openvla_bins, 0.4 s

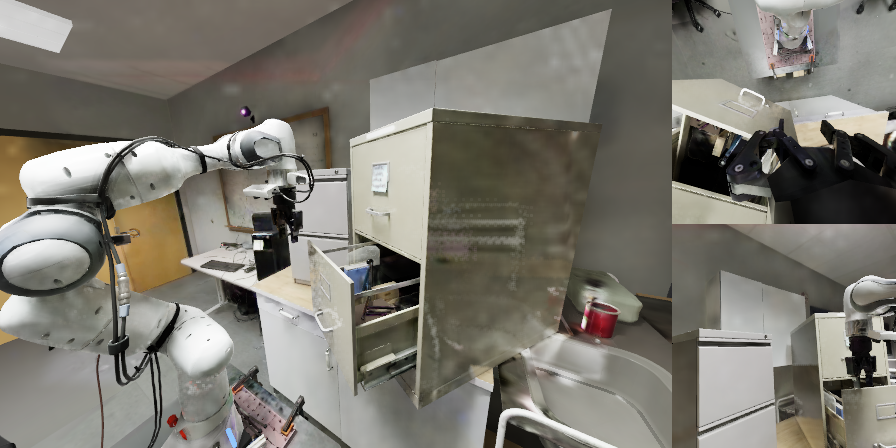R -154 47 689, 4 97 25, -72 -14 68, 65. Camera 651, -5 -97 -23

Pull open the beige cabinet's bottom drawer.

158 117 111 134 150 126 160
